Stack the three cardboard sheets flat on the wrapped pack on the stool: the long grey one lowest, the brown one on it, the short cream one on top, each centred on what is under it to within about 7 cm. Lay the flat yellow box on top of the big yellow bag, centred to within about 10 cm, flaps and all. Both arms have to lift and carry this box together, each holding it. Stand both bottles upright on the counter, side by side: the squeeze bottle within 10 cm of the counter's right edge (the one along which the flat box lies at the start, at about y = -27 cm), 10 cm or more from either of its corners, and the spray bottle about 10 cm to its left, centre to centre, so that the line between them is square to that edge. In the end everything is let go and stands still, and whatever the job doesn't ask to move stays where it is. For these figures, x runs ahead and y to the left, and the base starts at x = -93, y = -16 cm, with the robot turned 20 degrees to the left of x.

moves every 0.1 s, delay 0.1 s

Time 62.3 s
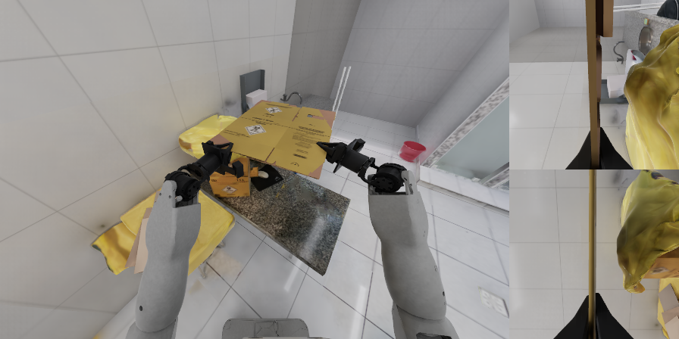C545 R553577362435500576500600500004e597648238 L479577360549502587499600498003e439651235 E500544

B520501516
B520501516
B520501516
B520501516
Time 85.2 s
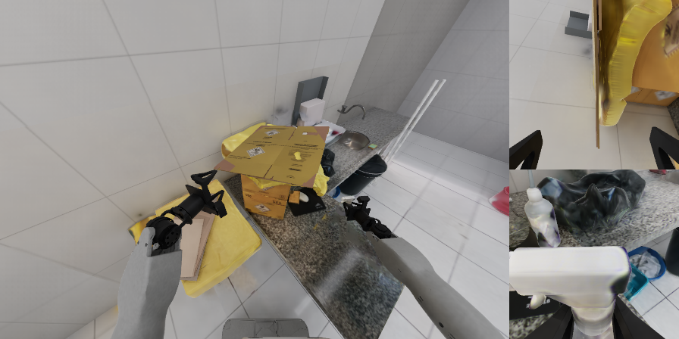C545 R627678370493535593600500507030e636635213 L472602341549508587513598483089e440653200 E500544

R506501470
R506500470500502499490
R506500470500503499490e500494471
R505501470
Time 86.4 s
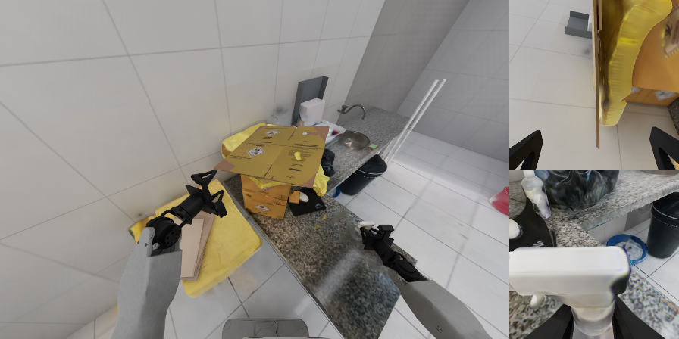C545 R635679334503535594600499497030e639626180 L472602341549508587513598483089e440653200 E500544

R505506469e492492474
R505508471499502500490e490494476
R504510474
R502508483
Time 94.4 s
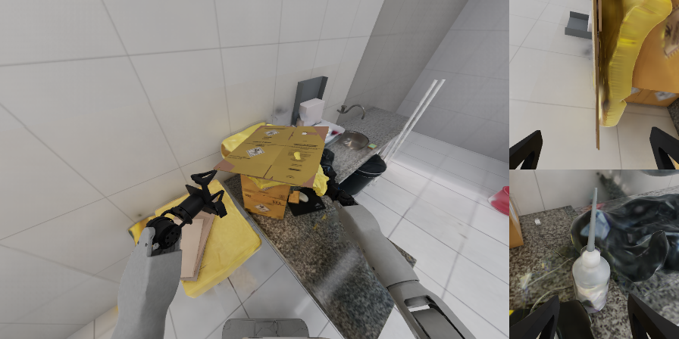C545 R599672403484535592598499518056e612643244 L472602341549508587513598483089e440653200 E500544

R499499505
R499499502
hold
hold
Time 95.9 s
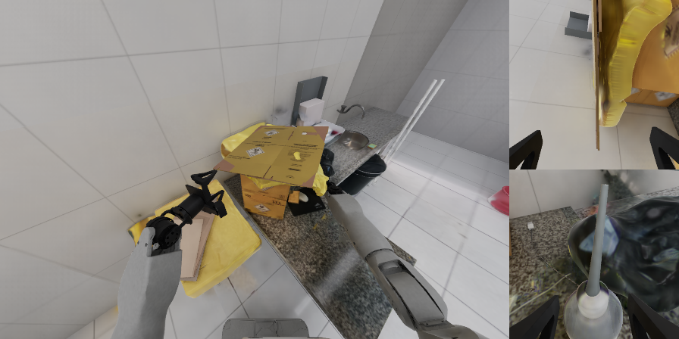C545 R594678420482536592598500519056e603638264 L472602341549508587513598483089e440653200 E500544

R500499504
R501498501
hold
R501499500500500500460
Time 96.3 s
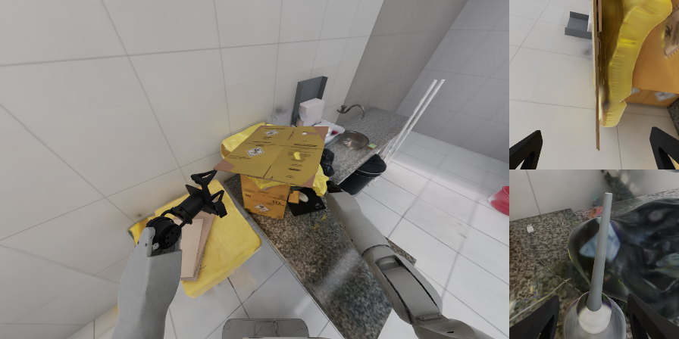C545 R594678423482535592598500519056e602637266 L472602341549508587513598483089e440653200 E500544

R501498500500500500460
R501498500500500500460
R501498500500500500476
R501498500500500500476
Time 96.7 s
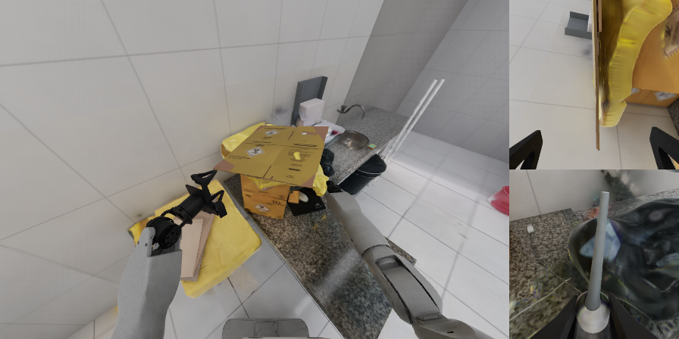C545 R593679423482535592598500520025e602637266 L472602341549508587513598483089e440653200 E500544

R501498500500500500476
R504490501
R506482502
R507476502
R512471503
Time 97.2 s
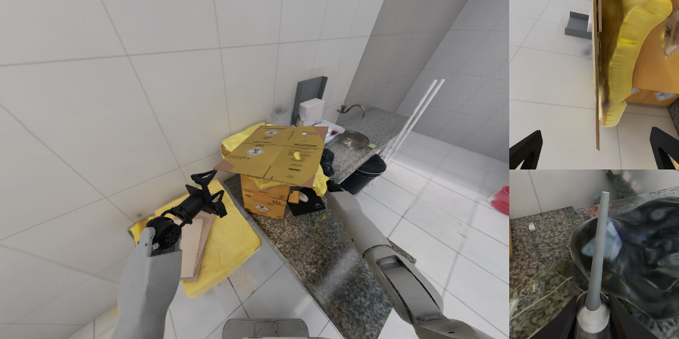C545 R593677423481537591598500520025e602637266 L472602341549508587513598483089e440653200 E500544

R509479503
R505489502
R501495501
R500495501
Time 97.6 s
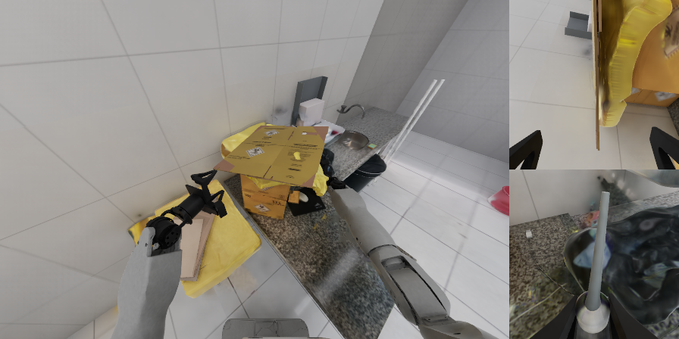C545 R597672423482537591598500520025e605636266 L472602341549508587513598483089e440653200 E500544

R500494501
R499495501
R499495501
R500496501
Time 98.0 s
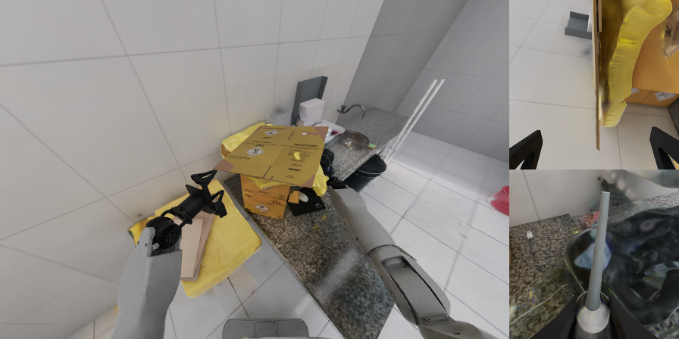C545 R596672423482536591598500520025e605636266 L472602341549508587513598483089e440653200 E500544

R501497501
R500497500
R500498500
R500498500
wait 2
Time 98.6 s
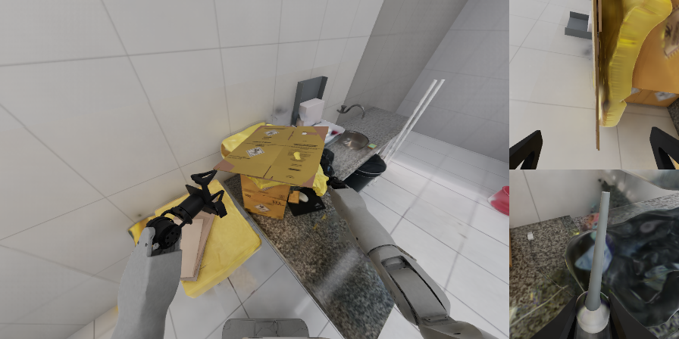C545 R596671423481536591598500520025e605637265 L472602341549508587513598483089e440653200 E500544

hold
R508498492
R516496484
R522496479
R527501477
R524502476
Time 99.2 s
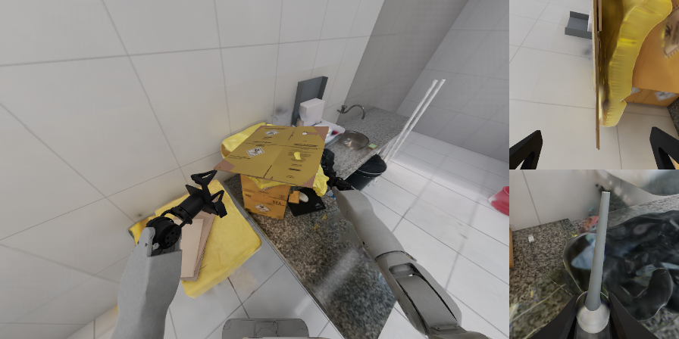C545 R601668419481534592598501520025e609638260 L472602341549508587513598483089e440653200 E500544

R521500476
R519499477
R520497477
R520497477
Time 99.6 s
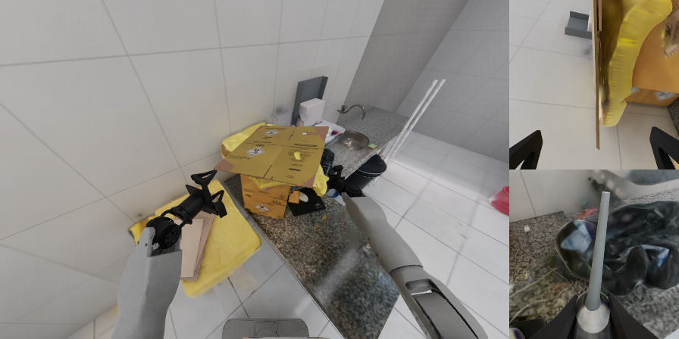C545 R609668410481535592598501520025e616639251 L472602341549508587513598483089e440653200 E500544

R520499476
R519500475
R518500475
R517499474
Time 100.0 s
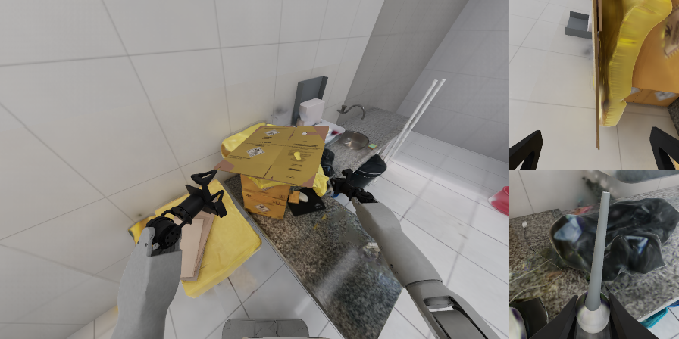C545 R617666401481535592598501520025e622639243 L472602341549508587513598483089e440653200 E500544

R517499474
R517499474
R517500474
R516501473499501499490e507500474
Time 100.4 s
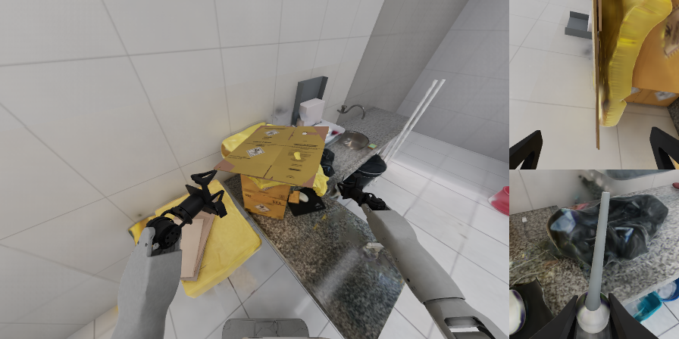C545 R623665392481535592598501519025e627639233 L472602341549508587513598483089e440653200 E500544

R515501473499502499490e505500474
R513503473499502499490
R511504473499502500490
R515502473499503500490
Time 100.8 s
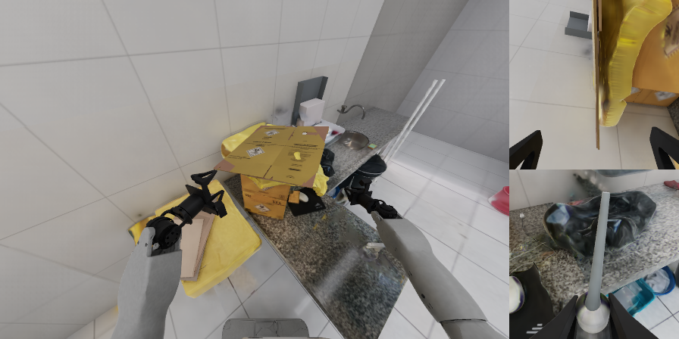C545 R629664382484535592598501517025e630639224 L472602341549508587513598483089e440653200 E500544

R516502473499503499490
R514502473499503499490
R514502473499504500490
R514502473499504500490
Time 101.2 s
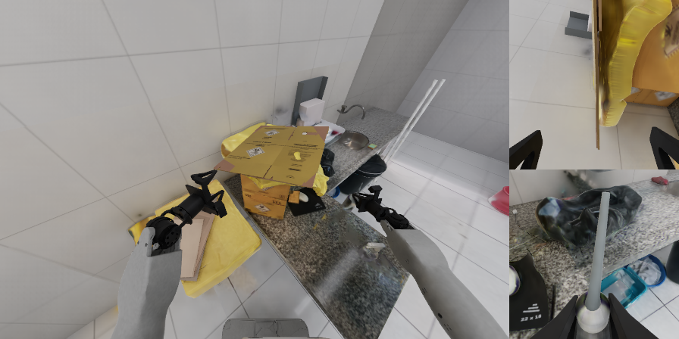C545 R635664374488535593599500513025e631638215 L472602341549508587513598483089e440653200 E500544

R513503472499503499490
R512503472499503499490
R513502473499503500490
R514503473499504500490
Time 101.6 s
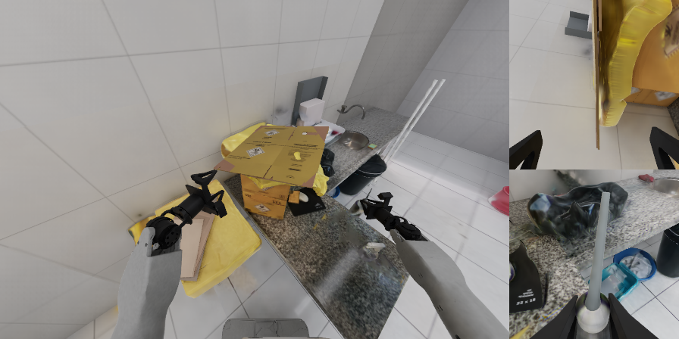C545 R641664363493535593600500507025e632637204 L472602341549508587513598483089e440653200 E500544

R514503473499504500490
R512503472500503500490
R511503472500503500490
R512503472499504500490
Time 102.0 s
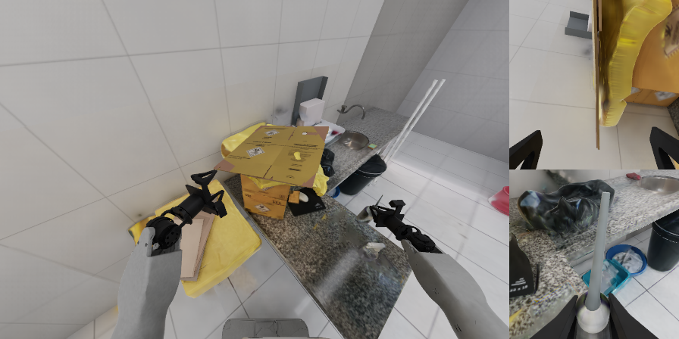C545 R648663353498535594600500502025e632636195 L472602341549508587513598483089e440653200 E500544

R512503473499504500490e492498476
R512503473499504500490e491498477
R512505472499504500490
R511504472499503500490
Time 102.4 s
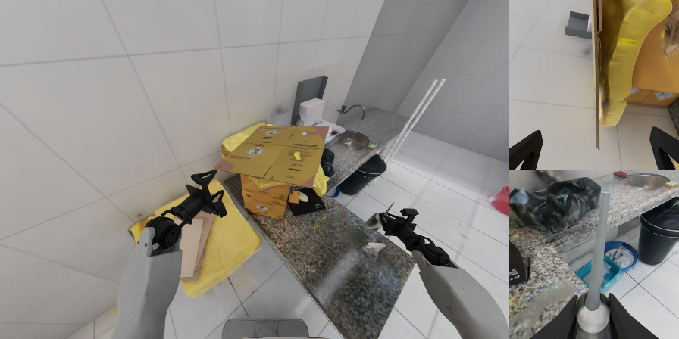C545 R653663343503535594600500496025e630635186 L472602341549508587513598483089e440653200 E500544

R513502472499503500490
R512503472499503500490
R510504471500504500490
R507505470500504500490
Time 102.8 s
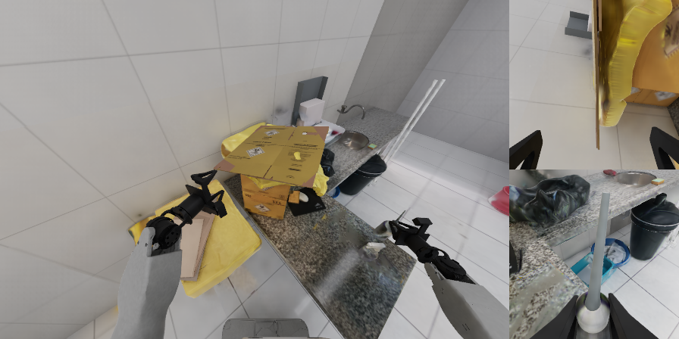C545 R659663333508535593600499492025e628633177 L472602341549508587513598483089e440653200 E500544

R505506470499503500490
R503507469499503500490
R503506469499503500490
R500507469
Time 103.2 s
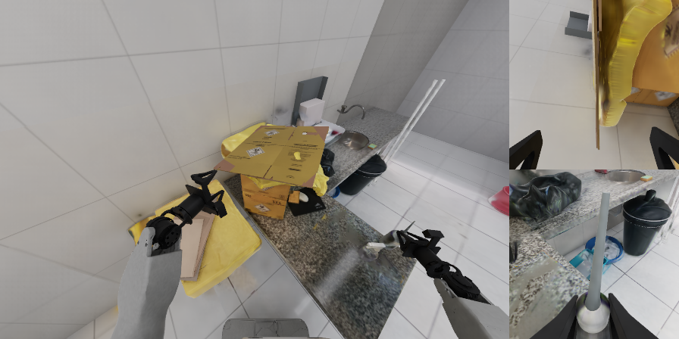C545 R661664322512535593599499487025e624631168 L472602341549508587513598483089e440653200 E500544

R498508469499502500490e478498477
R496508469499503500490e473500478
R494510469499503501490
R492509470500502501490
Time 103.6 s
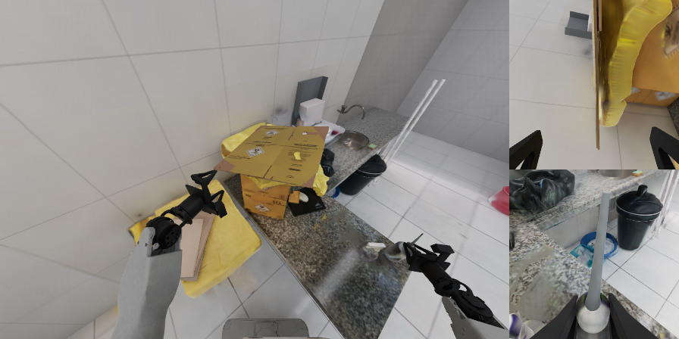C545 R661667311515535592599500484025e617630159 L472602341549508587513598483089e440653200 E500544

R495508469
R495509471499502499490e469500482
R493511474e466504487
R493510481
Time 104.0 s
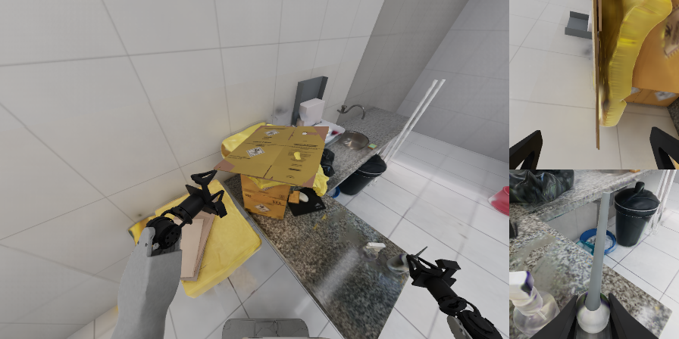C545 R659670300517535592598499482025e609629152 L472602341549508587513598483089e440653200 E500544

R492509489
R494507495e482505500
R494508495e478508502
R494510495
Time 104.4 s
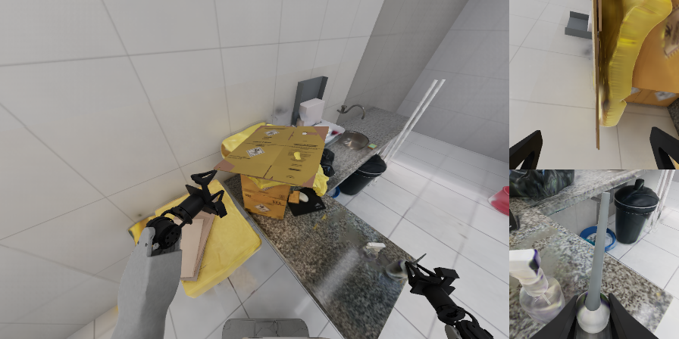C545 R656673296517535592598499482025e602630150 L472602341549508587513598483089e440653200 E500544

R495508496
R498506498
R499506499e486507506
R499509499e483509507
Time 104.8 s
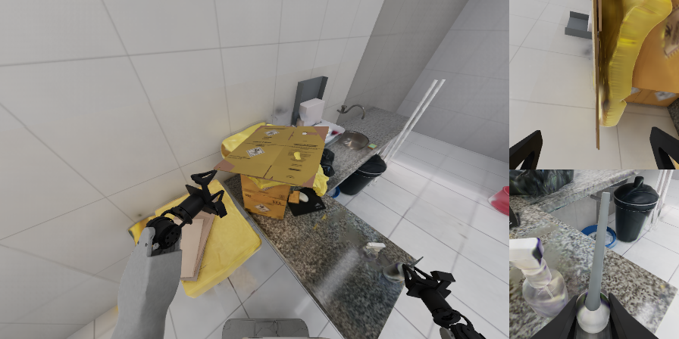C545 R655676294517535592598499482025e596632150 L472602341549508587513598483089e440653200 E500544

R499507500
R498504500
hold
hold
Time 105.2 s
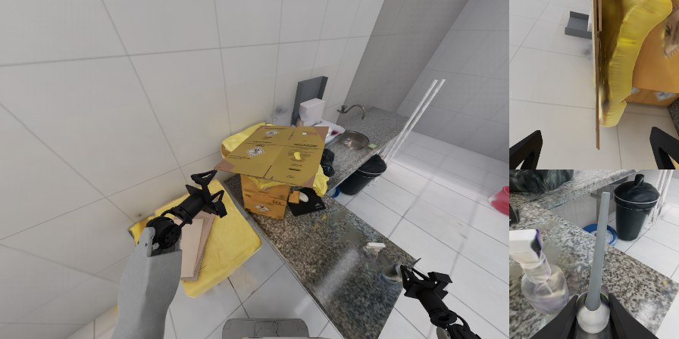C545 R654678294518535592598500481025e593635152 L472602341549508587513598483089e440653200 E500544

hold
R500500500500501500532
R500500500500501500532
R499500500500500500527
R499501499499500500508
hold
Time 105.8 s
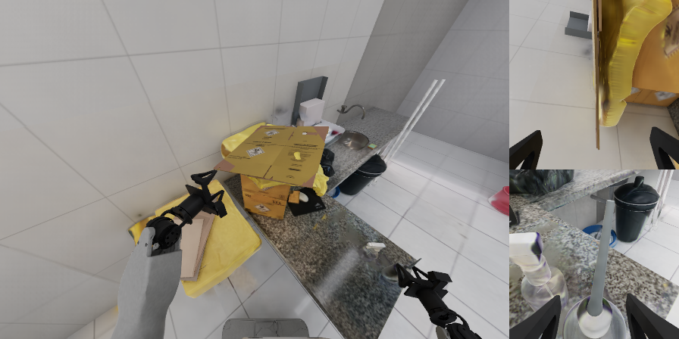C545 R654678295518535592598500481054e593635152 L472602341549508587513598483089e440653200 E500544

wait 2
R498496490
R496492480
R495490474
R495492471e472492486
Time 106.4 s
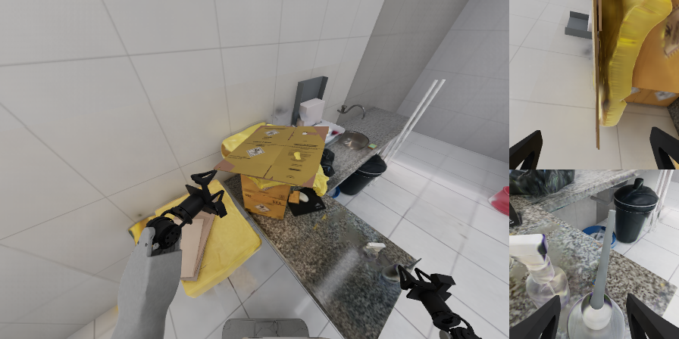C545 R654676291518534592598499481055e590633149 L472602341549508587513598483089e440653200 E500544

R494485472e467494488
R493479473
R489469472
R493463466e472480478
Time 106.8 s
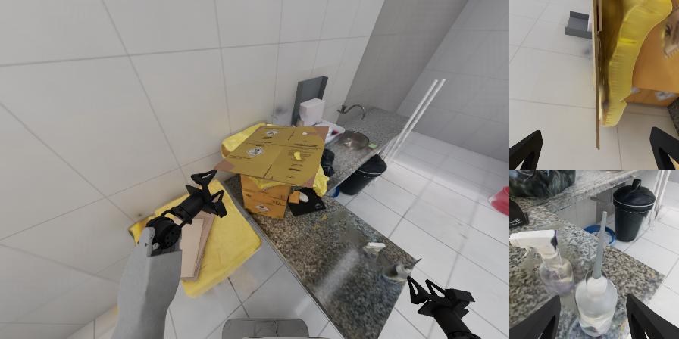C545 R651669281518534592598499481055e580629143 L472602341549508587513598483089e440653200 E500544

R494459464e467481481
R491462466
R491479480
R498494490e490495497
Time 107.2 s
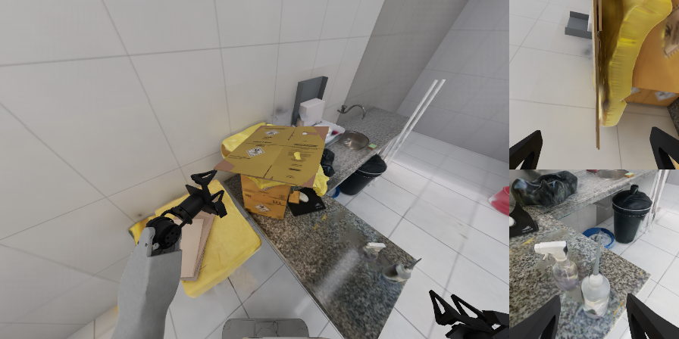C545 R649654270518534592598499481055e572623136 L472602341549508587513598483089e440653200 E500544

R500501498e495501503
hold
hold
hold
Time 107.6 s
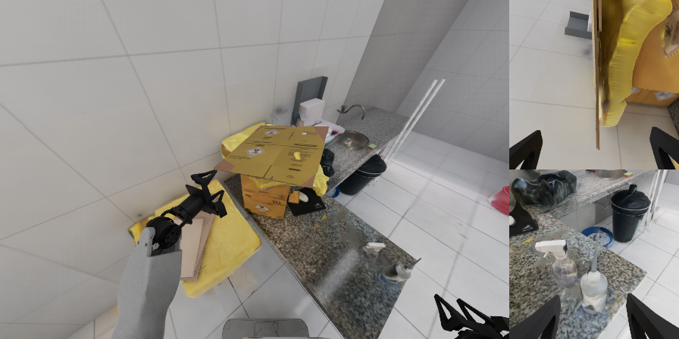C545 R649652267519535592598499481055e570621135 L472602341549508587513598483089e440653200 E500544

hold
hold
hold
hold
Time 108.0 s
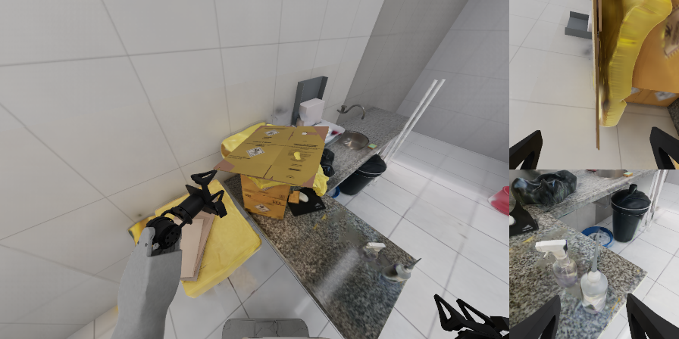C545 R649652267519535592598499481055e570621135 L472602341549508587513598483089e440653200 E500544

hold
hold
hold
hold
